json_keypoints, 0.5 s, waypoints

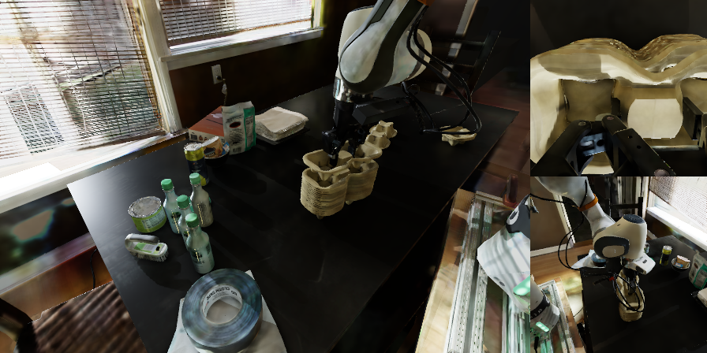R 400 -93 157, -1 3 -100, 41 91 2, 57. Camera 199 506 540, 50 -64 -58, -80 -59 -4
{"arm": {"points": [400.6, -96.4, 276.9, 383.8, -128.0, 156.2, 415.4, -58.2, 157.8]}}

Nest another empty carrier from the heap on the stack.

{"arm": {"points": [400.4, -95.9, 250.1, 392.4, -110.4, 129.8, 407.3, -77.0, 130.3]}}
